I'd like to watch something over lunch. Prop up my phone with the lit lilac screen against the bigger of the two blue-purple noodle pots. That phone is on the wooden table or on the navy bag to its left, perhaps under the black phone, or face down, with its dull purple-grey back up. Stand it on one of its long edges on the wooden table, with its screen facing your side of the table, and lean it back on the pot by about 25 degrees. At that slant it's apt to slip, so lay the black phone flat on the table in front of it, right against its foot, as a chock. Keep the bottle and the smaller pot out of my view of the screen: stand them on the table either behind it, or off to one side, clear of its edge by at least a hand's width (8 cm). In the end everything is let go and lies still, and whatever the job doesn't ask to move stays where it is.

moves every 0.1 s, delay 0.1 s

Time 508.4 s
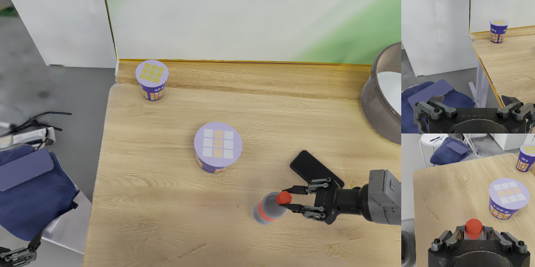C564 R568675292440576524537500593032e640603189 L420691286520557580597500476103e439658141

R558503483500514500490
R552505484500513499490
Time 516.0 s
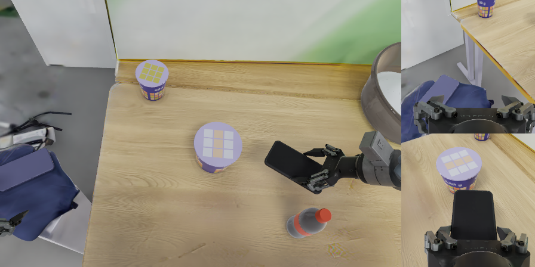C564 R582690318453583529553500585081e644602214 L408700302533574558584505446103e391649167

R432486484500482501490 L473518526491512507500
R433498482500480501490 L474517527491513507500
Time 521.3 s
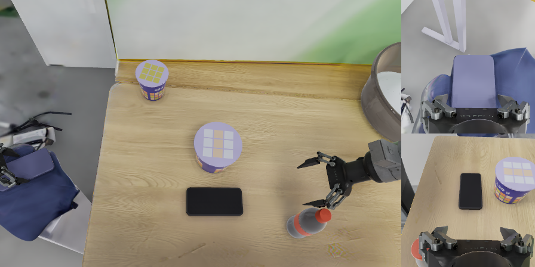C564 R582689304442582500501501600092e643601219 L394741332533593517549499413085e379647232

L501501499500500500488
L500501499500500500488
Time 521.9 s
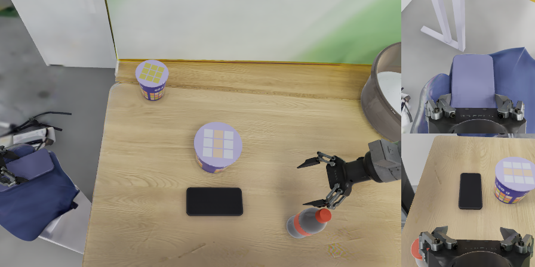C564 R582689304442582500501501600092e643601219 L393740331532593516549498413080e378646232

L502475505
L502483505
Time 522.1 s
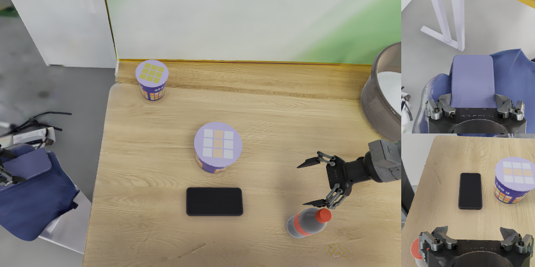C564 R582689304443582500501500600092e643601219 L393736331532593515549497413080e377644231

L501491504
L501496503
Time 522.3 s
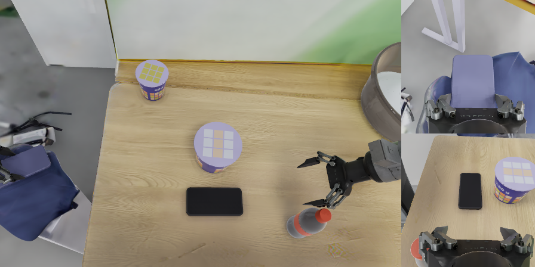C564 R582689304443582500501500600092e643601219 L393734331532593516549498413080e377643231

L501496502
L501496502
L501496502
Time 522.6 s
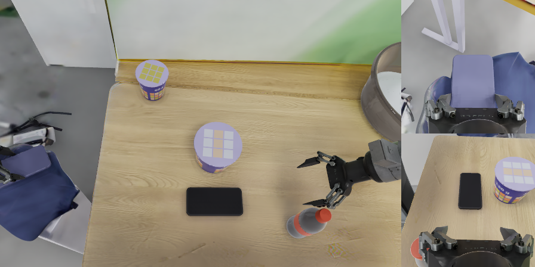C564 R582689304443582500501500600092e643601219 L394734331532593516549498413080e377643231

L500498502
L500499501
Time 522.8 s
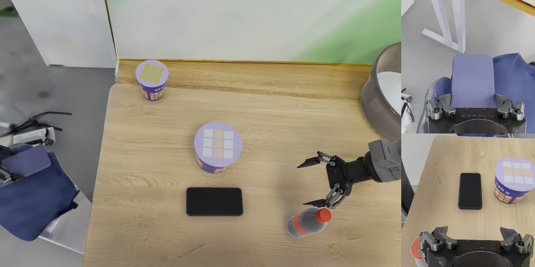C564 R582689304443582500501500600092e643601219 L394733332533593516549498413080e376643230

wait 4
R488496500504497501500 L500493501
R476492500508494503500 L500487501
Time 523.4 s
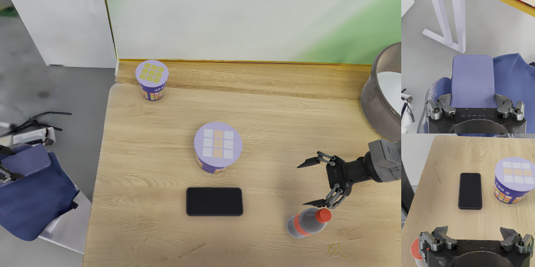C564 R582688304442582501501499600092e643601219 L394733332533593516549498413080e376643230

R457485500514489506487 L501476501
R445482500518486507487 L502470500499500499490
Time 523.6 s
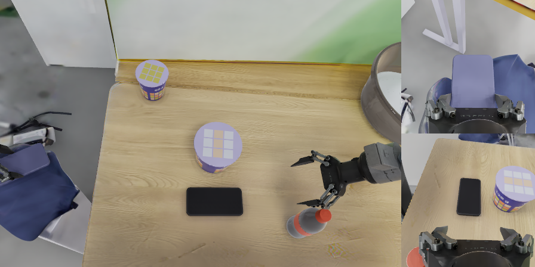C564 R576687305440580504495492600091e643601218 L394730332533593516549498413080e376642230

R436479498520484508481 L507463498498500498490
R433478497521483508487 L512460496497500498490
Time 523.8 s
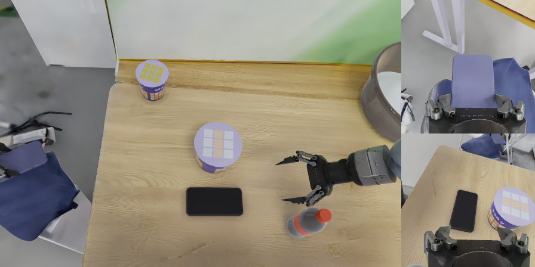C564 R564683305435576508486478597080e643602218 L394723331533593515549496413080e374639230

R433478497521483508482 L520461491495500497490e493480503
R432478496520483508488 L526464488493500495490e494480505
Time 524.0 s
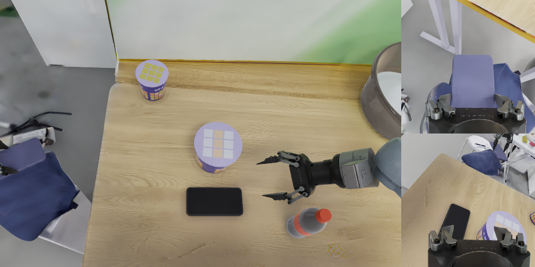C564 R551678306430570512477462590070e643601219 L397715330535593513550493414080e373636230

R433481496519483508483 L530472483490500494490
R433483496519484508488 L534477481489500494490
